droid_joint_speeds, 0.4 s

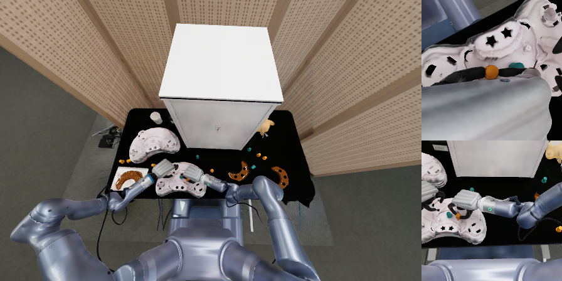R joints 71 -112 -2 -69 -74 47 -6, 287 109 71, -36 37 -86, 53 83 14, 16, tips 6 102 105, -7 121 136, -14 88 86, -30 82 72, -47 87 67. L joints -37 -75 8 -89 91 53 3, 329 197 88, -18 -29 -94, 86 -51 0, 32, tips -14 105 115, -4 132 140, 8 84 88, 24 83 75, 41 91 65. Camera 222 -24 901, 37 -1 -93, 0 -100 2

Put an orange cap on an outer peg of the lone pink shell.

[0.00, -0.08, -0.03, 0.13, -0.07, 0.01, 0.10, 1.00, 0.000, 0.000, 0.000, 0.000, 0.000, 0.000, 0.000, 0.000, 0.000, 0.000, 0.000, 0.000, 0.000, 0.000, 0.000, 0.00, 0.00, 0.00, 0.00, 0.00, 0.00, -0.01, 0.59, 0.000, 0.000, 0.000, 0.000, 0.000, 0.000, 0.000, 0.000, 0.000, 0.000, 0.000, 0.000, 0.000, 0.000, 0.000]
